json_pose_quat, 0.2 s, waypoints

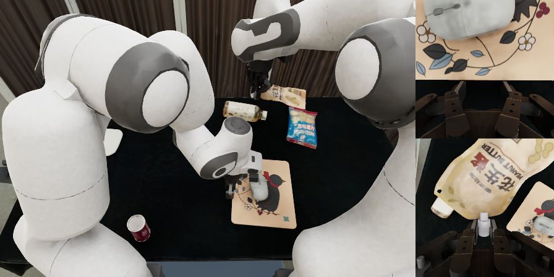R 583 -118 232, 0 0 -100, -90 -44 0, 18. L 320 -36 18, 0 0 -100, -100 7 0, 52. Camera -123 20 825, 64 3 -77, 4 -100 0
{"right": {"position": [0.583, -0.118, 0.232], "rotation": [0.001, -0.850, 0.527, 0.002], "gripper": 0.018}, "left": {"position": [0.320, -0.036, 0.018], "rotation": [0.001, -0.684, 0.730, 0.000], "gripper": 0.052}}

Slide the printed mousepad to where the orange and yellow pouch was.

{"right": {"gripper": 0.000}, "left": {"position": [0.317, -0.063, 0.017], "rotation": [0.000, -0.690, 0.723, -0.001]}}
